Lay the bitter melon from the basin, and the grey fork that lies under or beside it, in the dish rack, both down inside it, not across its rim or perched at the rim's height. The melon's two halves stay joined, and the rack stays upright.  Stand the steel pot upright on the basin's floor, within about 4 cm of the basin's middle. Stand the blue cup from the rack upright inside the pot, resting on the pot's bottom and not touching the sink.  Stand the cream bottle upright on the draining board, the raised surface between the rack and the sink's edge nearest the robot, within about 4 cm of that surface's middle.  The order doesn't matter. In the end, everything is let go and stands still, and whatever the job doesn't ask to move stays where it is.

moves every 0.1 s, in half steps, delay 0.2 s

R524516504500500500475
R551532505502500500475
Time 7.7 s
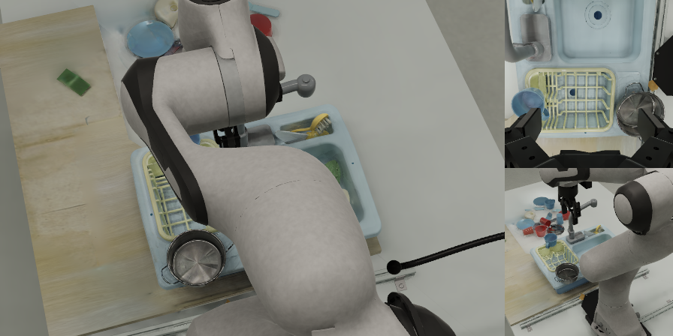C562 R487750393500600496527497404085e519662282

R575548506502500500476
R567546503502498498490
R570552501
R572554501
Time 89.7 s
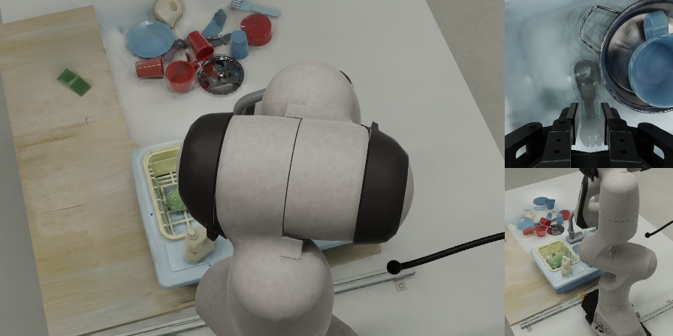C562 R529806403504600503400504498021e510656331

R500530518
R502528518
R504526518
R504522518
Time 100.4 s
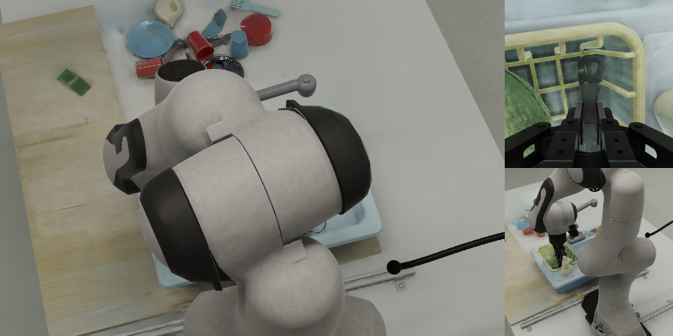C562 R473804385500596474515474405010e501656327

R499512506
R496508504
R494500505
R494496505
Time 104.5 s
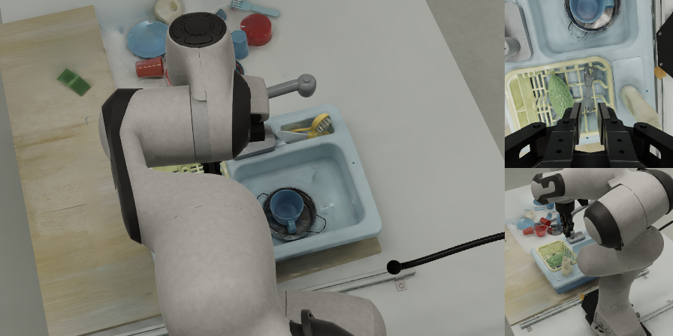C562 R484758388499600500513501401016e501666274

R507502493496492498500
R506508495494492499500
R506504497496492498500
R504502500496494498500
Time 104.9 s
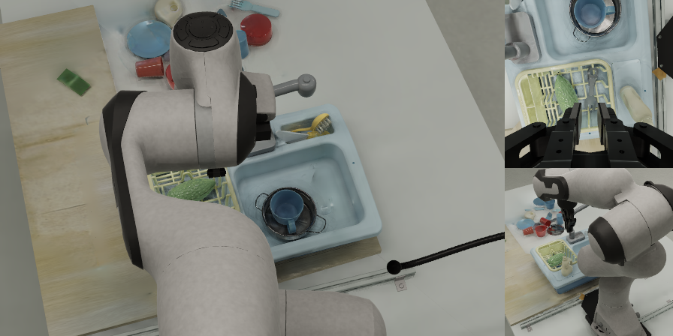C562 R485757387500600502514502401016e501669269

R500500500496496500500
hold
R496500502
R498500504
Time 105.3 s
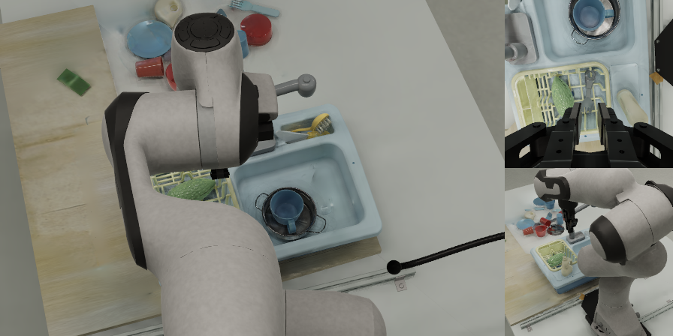C562 R485757386500600501516501401016e502669270

R498496504
R499494506
R498494504
R498496504
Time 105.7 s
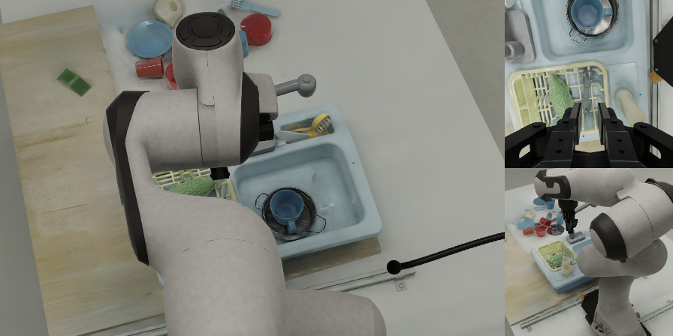C562 R485758387500600500516500401016e502668271

hold
hold
hold
hold
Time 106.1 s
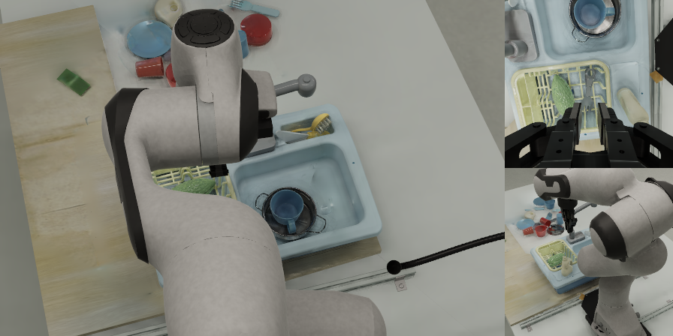C562 R485757387500600500516500401016e502668271

R502500500500500498540
R502500500500500498540
R502500500500500498540
R502500500500500500540
R500500500500500500540
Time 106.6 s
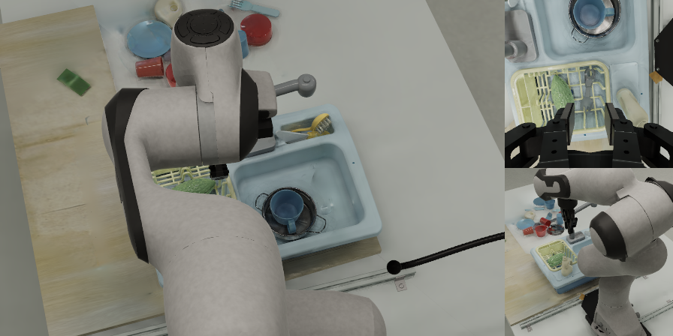C562 R485757387500600500516500401039e502668271

R500500500500500500534
R500500500500500500523
R500500500500500500512
hold
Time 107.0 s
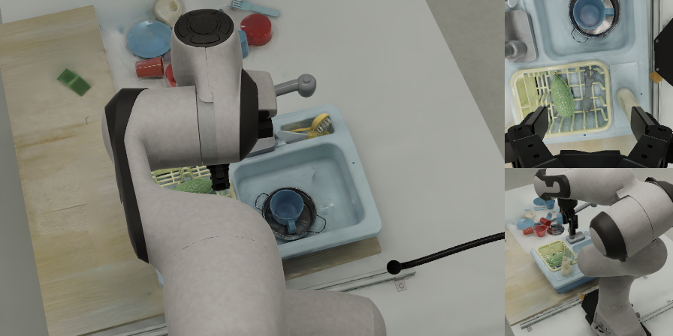C562 R485757387500600500516500401085e502668271

hold
hold
hold
hold
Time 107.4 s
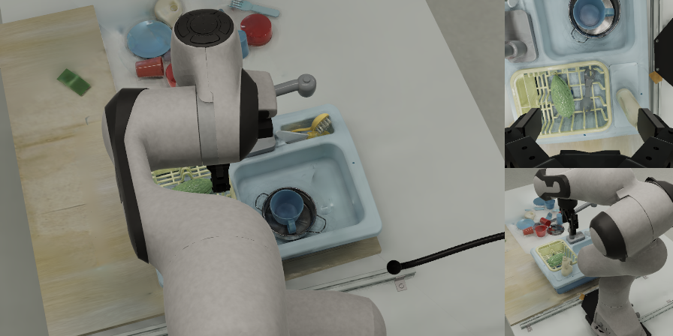C562 R485757387500600500516500401085e502668271

hold
hold
hold
hold
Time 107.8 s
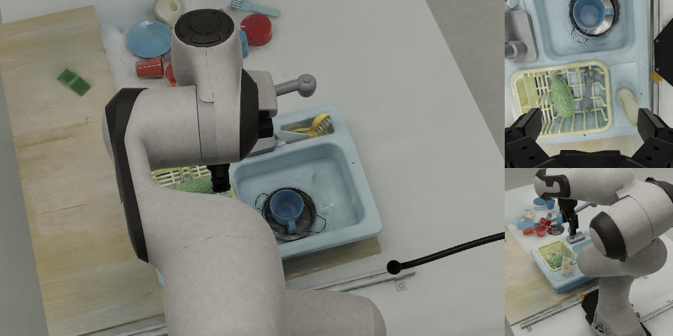C562 R485757387500600500516500401085e502668271

hold
hold
hold
hold
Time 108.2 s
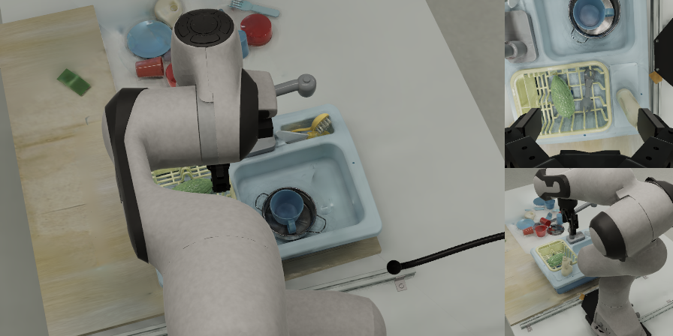C562 R485757387500600500516500401085e502668271

done
